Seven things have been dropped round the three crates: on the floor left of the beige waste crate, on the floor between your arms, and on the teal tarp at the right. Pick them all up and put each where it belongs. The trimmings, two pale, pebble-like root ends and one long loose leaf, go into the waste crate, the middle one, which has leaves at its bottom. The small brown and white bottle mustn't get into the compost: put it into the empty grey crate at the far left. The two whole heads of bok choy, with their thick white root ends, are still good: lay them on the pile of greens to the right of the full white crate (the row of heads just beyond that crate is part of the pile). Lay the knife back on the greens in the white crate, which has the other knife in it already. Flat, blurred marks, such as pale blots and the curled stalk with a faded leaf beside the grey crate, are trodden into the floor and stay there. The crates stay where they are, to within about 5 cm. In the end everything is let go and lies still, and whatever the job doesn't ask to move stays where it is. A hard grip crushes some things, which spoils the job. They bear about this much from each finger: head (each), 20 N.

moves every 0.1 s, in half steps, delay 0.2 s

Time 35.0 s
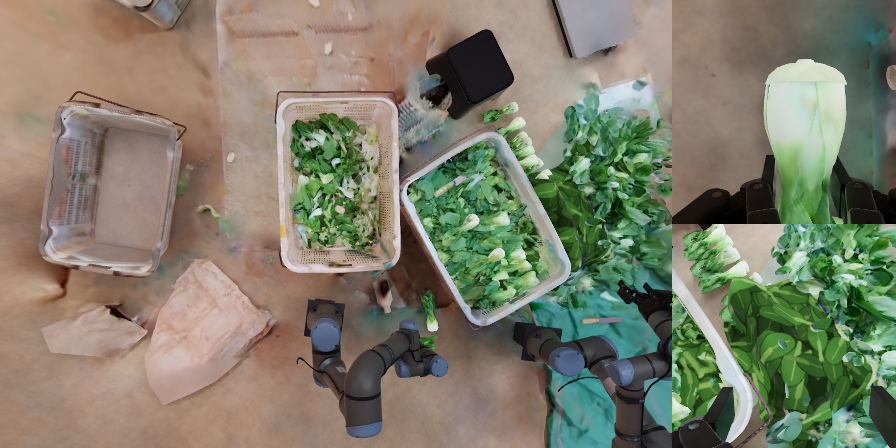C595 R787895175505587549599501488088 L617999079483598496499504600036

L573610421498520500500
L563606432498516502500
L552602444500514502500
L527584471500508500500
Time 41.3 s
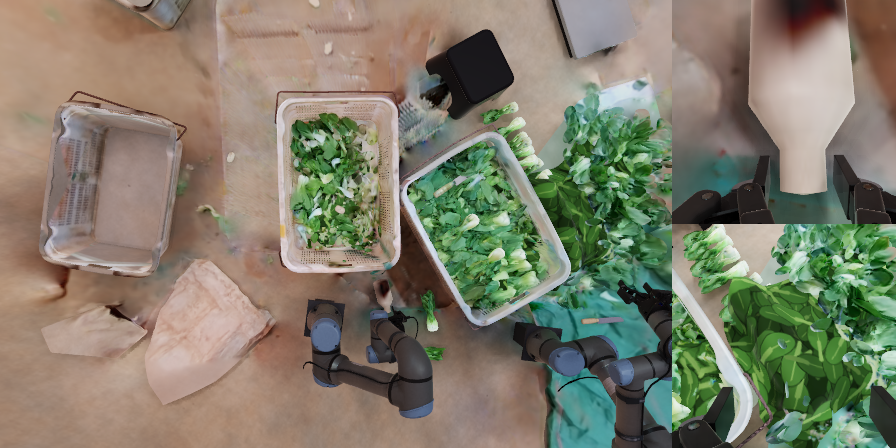C595 R787895175505587549599501488088 L594999114489589544597500525044

L503472494
L505448487
L504432483
L504426481
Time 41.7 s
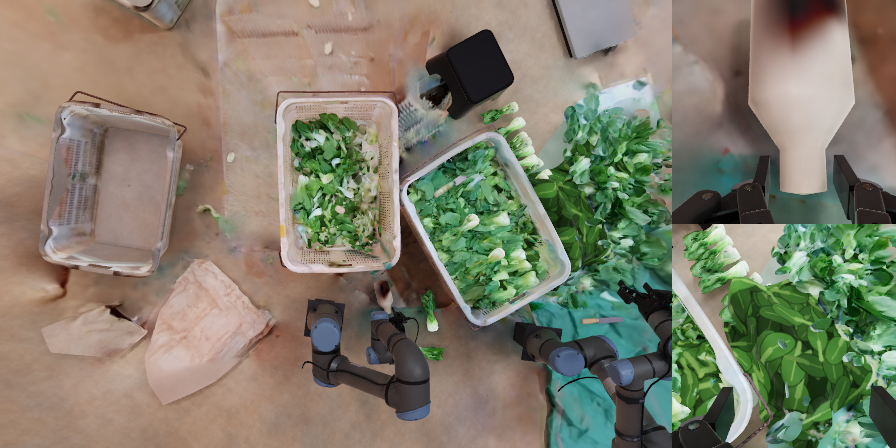C595 R787895175505587549599501488088 L594999113488589544597500525044

L504430483
L503458490
L501482494
hold
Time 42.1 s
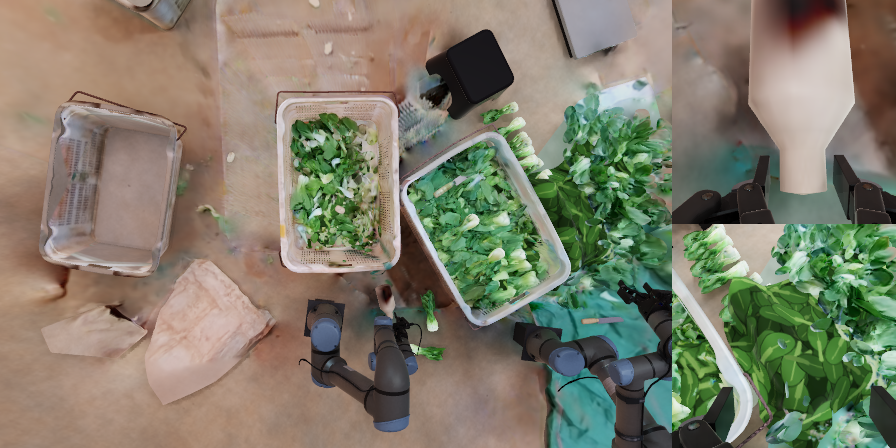C595 R787895175505587549599501488088 L595999110489589544597500525044

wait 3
L500478496
L499456492
L482418498500498500490
L465400508498496500490
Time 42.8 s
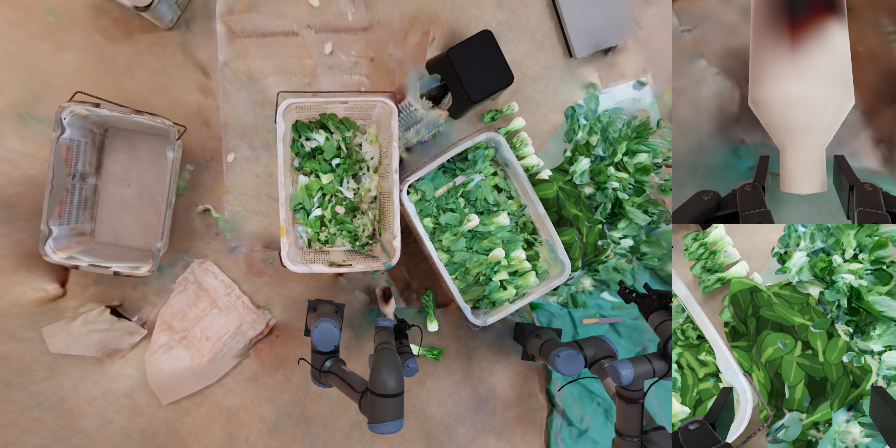C595 R787895175505587549599501488088 L594999109488589544597501525044

L444378519496492500490
L438372523494490501490
L433368526494488503490
L433370528495488505490
